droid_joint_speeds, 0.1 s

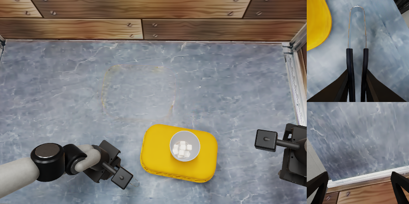R joints -69 83 -83 -116 11 35 -52, 328 -339 171, 0 0 -100, 96 -27 0, 87. L joints -56 57 -88 -109 -7 5 -48, 291 117 57, -17 -29 -94, -85 53 -1, 22. Camera 254 -24 777, 33 4 -94, 4 -100 -3

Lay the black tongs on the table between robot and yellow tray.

[0.00, 0.00, 0.00, 0.00, 0.00, 0.00, 0.00, 0.03, 0.07, -0.11, -0.14, -0.42, 0.21, 0.84, 0.38, 0.80]
